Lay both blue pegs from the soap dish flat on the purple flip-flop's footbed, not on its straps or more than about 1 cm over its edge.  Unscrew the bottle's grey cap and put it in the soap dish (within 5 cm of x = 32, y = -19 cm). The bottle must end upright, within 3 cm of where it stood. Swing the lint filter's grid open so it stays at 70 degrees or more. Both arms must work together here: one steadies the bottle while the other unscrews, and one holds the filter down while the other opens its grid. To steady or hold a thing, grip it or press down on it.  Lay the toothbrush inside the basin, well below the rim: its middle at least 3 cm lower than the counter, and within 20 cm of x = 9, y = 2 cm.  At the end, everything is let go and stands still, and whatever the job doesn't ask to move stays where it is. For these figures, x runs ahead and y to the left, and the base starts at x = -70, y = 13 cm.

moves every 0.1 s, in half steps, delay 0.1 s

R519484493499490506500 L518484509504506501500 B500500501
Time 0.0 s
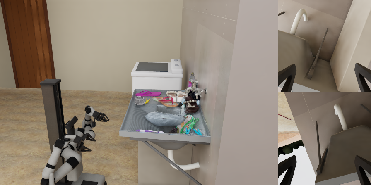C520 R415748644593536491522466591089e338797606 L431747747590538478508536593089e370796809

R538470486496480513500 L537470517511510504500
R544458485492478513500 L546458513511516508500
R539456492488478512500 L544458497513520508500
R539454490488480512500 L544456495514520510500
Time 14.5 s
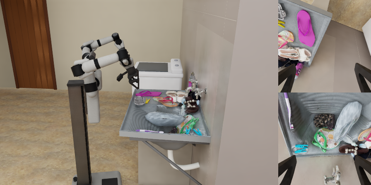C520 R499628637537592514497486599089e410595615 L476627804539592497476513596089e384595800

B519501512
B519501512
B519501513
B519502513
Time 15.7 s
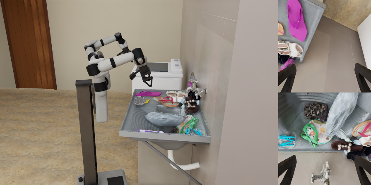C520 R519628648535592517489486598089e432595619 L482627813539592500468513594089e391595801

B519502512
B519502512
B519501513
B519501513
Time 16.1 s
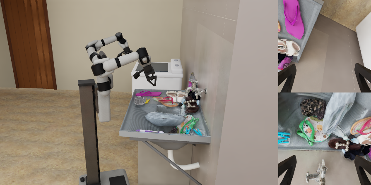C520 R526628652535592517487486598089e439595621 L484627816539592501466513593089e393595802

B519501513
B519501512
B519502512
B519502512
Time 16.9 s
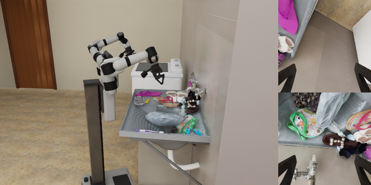C520 R538628661534592519481486597089e453595625 L488627822539592503461513591089e398595803

B519501512
B519501512
B519501513
B519502513
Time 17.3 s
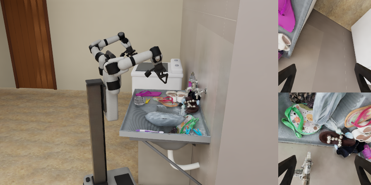C520 R544628665534592520479486597089e459595627 L490627825539592504459513590089e400595804

B519502513
B519502512
B520501512
B520501512
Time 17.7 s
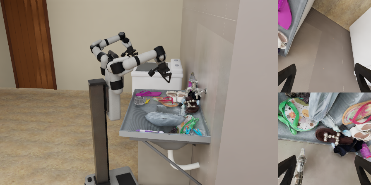C520 R550628670533592521476486596089e467595630 L492627828538592505456513589089e403595805

B520501512
B519501513
B519501513
B514501509
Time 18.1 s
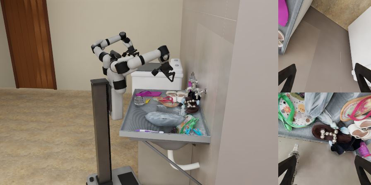C520 R557628675532592522474486595089e474595632 L494627832538592506454513588089e405595806

B509501505
hold
hold
hold
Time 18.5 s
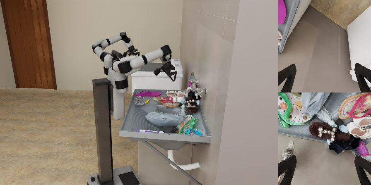C520 R559628677532592522473486595089e477595634 L494627833538592507453513587089e406595806

hold
R496508488499508502460
R495516476500516504460
R490528455502530505469
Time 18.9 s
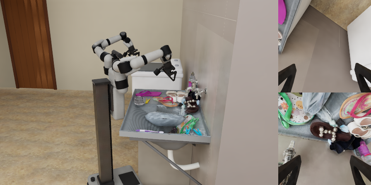C520 R559629675532592521477486596054e475595633 L494627833538592507453513587089e406595806

R487536443503536508489
R485540437504540510500
R486540438504540510500
R484542439503540510500
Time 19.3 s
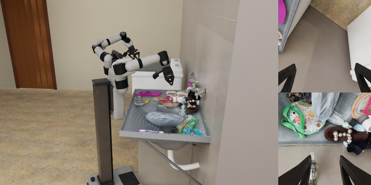C520 R557635665532593515500484599043e469597632 L494627833538592507453513587089e406595806

R483542437503540510500
R482542439504540510500
R483542437504540510500
R484542439504540510500
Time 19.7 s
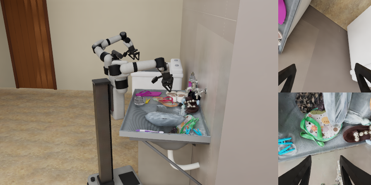C520 R554644653530595509528482594043e461598631 L494627833538592507453513587089e406595806

R484542439503540510500
R489544442503540510500
R498544443504538510500
R510544444504538512500
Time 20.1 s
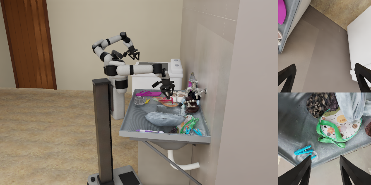C520 R552653640525597503556483581043e458599632 L494627833538592507453513587089e406595806

R519544443504540512500
R531542452504538510500
R538542460504536510500
R529528477501522507500
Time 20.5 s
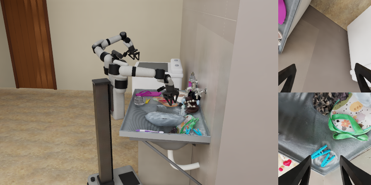C520 R558662629518598500577486562043e464597632 L494627833538592507453513587089e406595806

R533526479501520507500
R548526472504528506500
R546528473501526507500
R541532478503524510500
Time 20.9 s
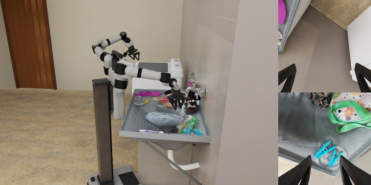C520 R566667623514599498587488548043e474598632 L494627833538592507453513587089e406595806

R550528473503528508500
R546528473501524507500
R541534478503522510500
R551534476505528509500
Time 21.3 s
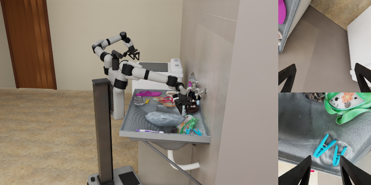C520 R575671618511599498594491534043e484600633 L494627833538592507453513587089e406595806

R544530477503526508500
R540534482503522510500
R541530480503522508500
R538528481504522506500
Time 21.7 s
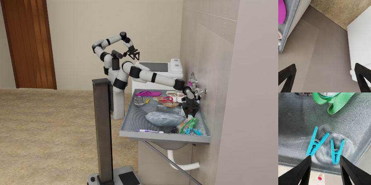C520 R586677612506600498599494515043e497605635 L494627833538592507453513587089e406595806

R524524488501516507500
R520518493502512505500
R518514492502510505500
R515514489500512504500
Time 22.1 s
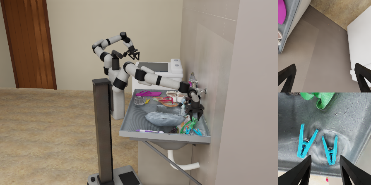C520 R591680610503600499600497505043e505610637 L494627833538592507453513587089e406595806

R512514492500510504500
R509510495501506503500
R507508494501506503500
R508508492498506504500
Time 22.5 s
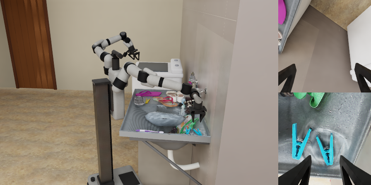C520 R593681608502600500600498500043e509612638 L494627833538592507453513587089e406595806

R509508493498506504500
R508510497501506503500
R501508498
R496504498
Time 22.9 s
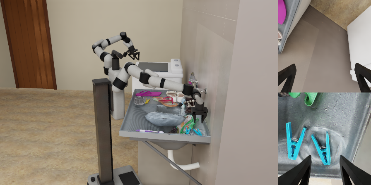C520 R595682607502600500600498497043e511614639 L494627833538592507453513587089e406595806

hold
hold
hold
hold
hold
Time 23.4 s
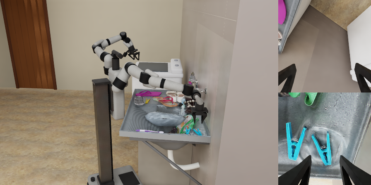C520 R595683607501600499600499496043e511614639 L494627833538592507453513587089e406595806

R494500498
R489500495499504502500
R487500495500506500500
R488496497501506498500
R489494495501506498500
R493494497
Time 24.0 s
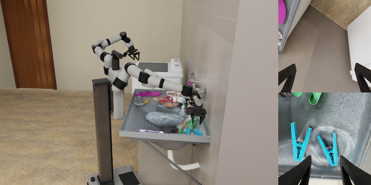C520 R591685606498600499600502492043e509613638 L494627833538592507453513587089e406595806

R494494498499504497500
R492494499499506497500
R491492496501506498500
R492490494502506496500
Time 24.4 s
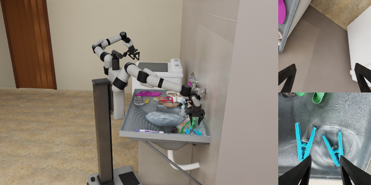C520 R589685606498600499599502489043e507612637 L494627833538592507453513587089e406595806

R491492496502506496500
R493494497
R493492497499504497500
R490494498499506497500
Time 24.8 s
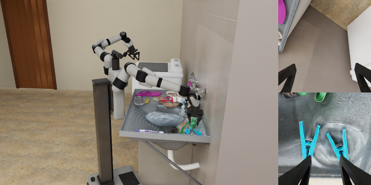C520 R587685605498600499599502485043e505611636 L494627833538592507453513587089e406595806

R492494499501506498500
R491492496501506498500
R491492496
R493494497502504496500
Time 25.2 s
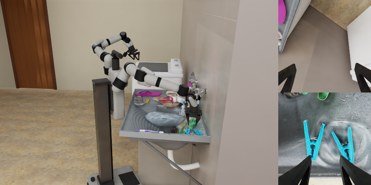C520 R585685605498600499598502482043e503610636 L494627833538592507453513587089e406595806

R493494497502506496500
R491494496499506497500
R491492496499506497500
R492492499
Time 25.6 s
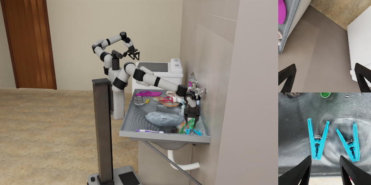C520 R582686604498600499598502478043e501608635 L494627833538592507453513587089e406595806

R491494496501506498500
R493494497501506498500
R493496497
R492498499502504496500
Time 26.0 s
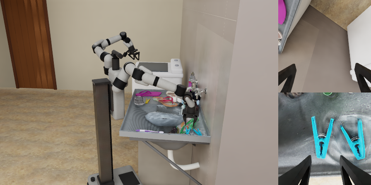C520 R580686604498600499597502475043e499607634 L494627833538592507453513587089e406595806

R492500499501506498500
R493500497501506498500
R494500500
R494500498499504497500
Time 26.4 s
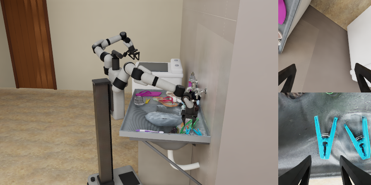C520 R578687603498600500596502472043e498607634 L494627833538592507453513587089e406595806

R497502497
R500506500
R500510500
R500510500
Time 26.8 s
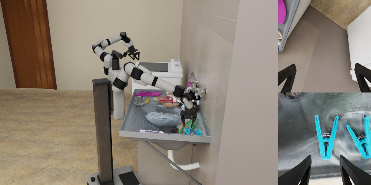C520 R578688603499600499596500471043e498607634 L494627833538592507453513587089e406595806

R500510500
R499512502
R499514502
R500514500
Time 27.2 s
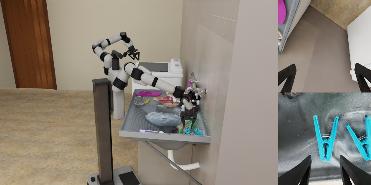C520 R578690603500600499596500470043e498607634 L494627833538592507453513587089e406595806

R500514500
R501512503
R502512505
R502512505
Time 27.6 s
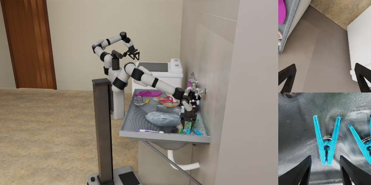C520 R577692602499600499595500470043e499608634 L494627833538592507453513587089e406595806

R502516505
R502516505
R502514505
R501512503
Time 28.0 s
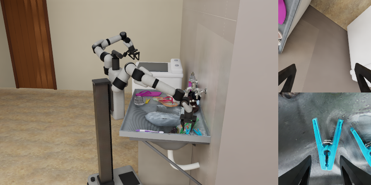C520 R577695603499600499596500471043e499609634 L494627833538592507453513587089e406595806

R501514503
R501512503
R503512503
R503512503
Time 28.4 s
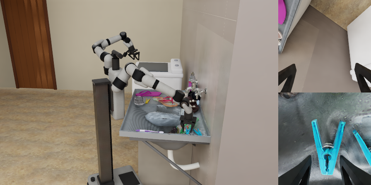C520 R577697603499600499596500470043e500609634 L494627833538592507453513587089e406595806

R501516503
R500500500
R500500500
R498500499
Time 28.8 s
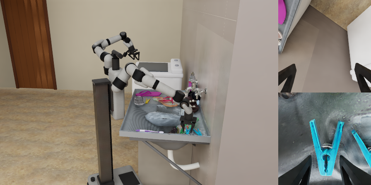C520 R578697603500600499596500470042e500609634 L494627833538592507453513587089e406594806

hold
R497502501500500500472
R497502501500500500472
R500502500500500500485
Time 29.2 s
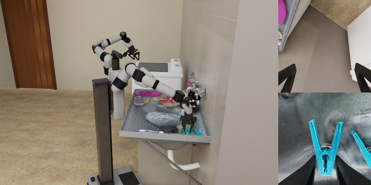C520 R578697603501600499596499470022e500609634 L494627833538592507453513587089e406594806

R498500499500500500492
R497502501500500500492
R498500499500500500492
R498500499
hold
R496476500
R493450501
R487424521498490499490
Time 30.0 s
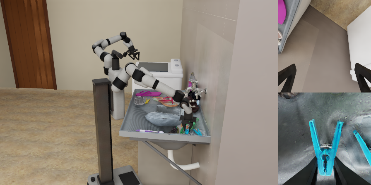C520 R575696603497600500596503471022e498607634 L494627833538592507453513587089e406594806

R486408540499482497490
R486426555500474496490
R481454557498472495490
R485470552500474496490
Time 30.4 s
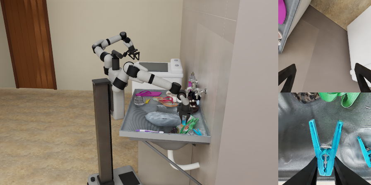C520 R572684612498600499599502484022e490602633 L494627833538592507453513587089e406594806

R482474553499474497490
R482472555499472497490
R483472551500474496490
R485474552500474496490
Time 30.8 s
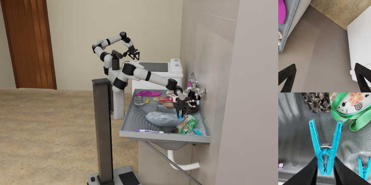C520 R567681626498600500600502505022e483598633 L494627833538592507453513587089e406594806

R481474557499472497490
R484474554499474497490
R486476555499474497490
R486478559499472497490
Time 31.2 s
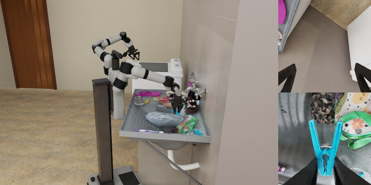C520 R563678637498600500597502523022e479596633 L494627833538592507453513587089e406594806

R488480560499474497490
R490480561500474496490
R491480563498472495490
R493482564500472496490
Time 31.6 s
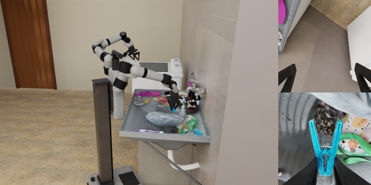C520 R559677651498600500591502541022e477595633 L494627833538592507453513587089e406594806

R495484565500474496490
R496488568499474497490
R496490574499472497490
R496492574499472497490
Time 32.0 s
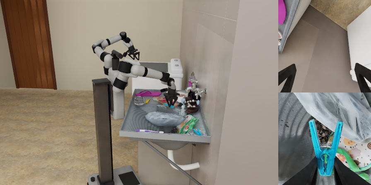C520 R557676664499600500582501557022e478595633 L494627833538592507453513587089e406594806

R493494575499472497490
R494496573499472497490
R497498544499482497490
R499496545499482497490
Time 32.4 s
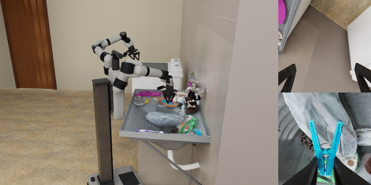C520 R555676678499600500571501571022e482597633 L494627833538592507453513587089e406594806

R497494559499476497490
R495496576501472498490
R490500576500472500490
R494498573498472499490
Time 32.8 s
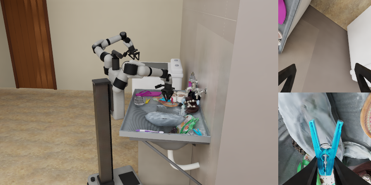C520 R553676690499600500559501581022e488599633 L494627833538592507453513587089e406594806

R495496576501472498490
R498496547501482498490
R496498546499484497490
R497496559499478497490
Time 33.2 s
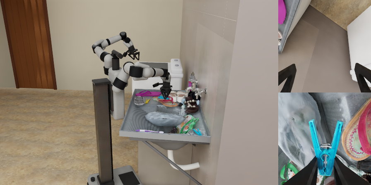C520 R552676701499600499547501588022e497604634 L494627833538592507453513587089e406594806

R491496581501470498490
R490498578501470498490e551520528
R491498579501472498490e549516533
R501482582501470492490
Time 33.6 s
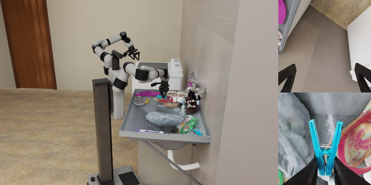C520 R548680715495600498530503595022e506609638 L494627833538592507453513587089e406594806

R508474555504480491490
R500490548502482496490
R502494559500480496490
R492492581502472496490
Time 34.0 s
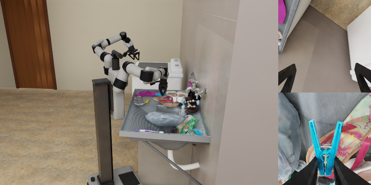C520 R549678727499600499516501599022e514612643 L494627833538592507453513587089e406594806

R494492552501480498490e529500536
R497494549501482498490e525496538
R503490562500478494490
R495484585502470494490
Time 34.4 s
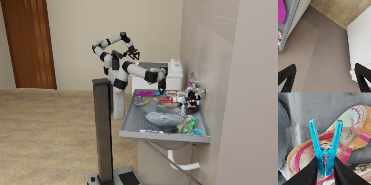C520 R547679738498600499502501600022e522616652 L494627833538592507453513587089e406594806

R491490581502470496490
R493492579502472496490
R493494579502474496490e529498570
R494494552503482499490e512478550
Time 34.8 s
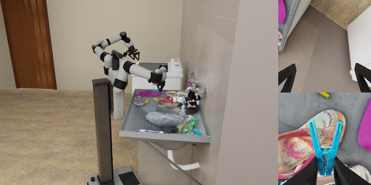C520 R545679753498600499482501598022e530620663 L494627833538592507453513587089e406594806

R497494550502488496490
R500494563502490494490
R492502572502488496490
R492500555501490498490e508484555
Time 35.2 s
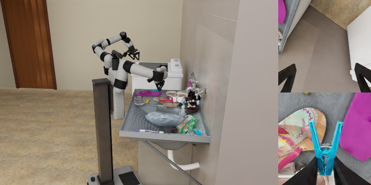C520 R543680764499600499475500597022e533620674 L494627833538592507453513587089e406594806

R500500543501494498490e501472546
R500498537
R497492538
R498496532
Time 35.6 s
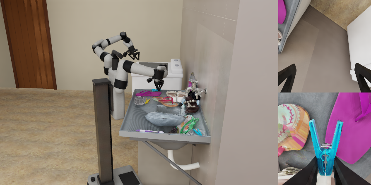C520 R542683770498600499472501596022e534619682 L494627833538592507453513587089e406594806

R503496523e494474526
R505496519e491466522
R501490518
R498490521
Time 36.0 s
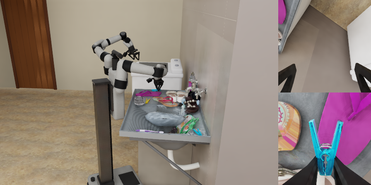C520 R543684773499600498472501596022e533617686 L494627833538592507453513587089e406594806

R499494519
R502494516e493480517
R502494512e493478512
R503488508
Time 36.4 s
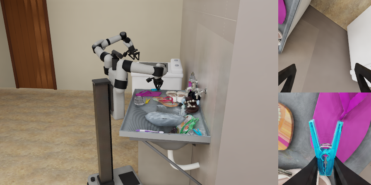C520 R543685775499600499473501596022e533616688 L494627833538592507453513587089e406594806

R500488506
R500490506
R500490504
R502490505
R500492504
